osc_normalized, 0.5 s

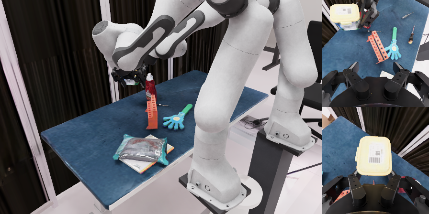R 592 166 204, 35 34 -87, 71 -71 1, 65. L 436 287 252, 17 -47 -87, -82 -56 14, 85. Camera -463 809 735, 69 -52 -50, -60 -80 0

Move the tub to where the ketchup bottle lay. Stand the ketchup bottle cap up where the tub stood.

[0.035, 0.115, -0.360, 0.011, -0.024, 0.077, 0.41, -0.072, 0.055, 0.003, 0.074, 0.015, 0.049, -1.00]
